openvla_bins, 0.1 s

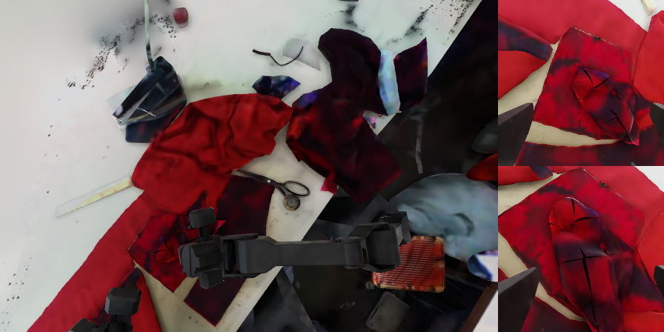R -148 210 690, -63 15 76, -17 -98 5, 86. L -280 319 601, -15 -29 95, 25 -94 -24, 86. Camera 836, 0 -15 -99

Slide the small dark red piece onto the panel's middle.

done
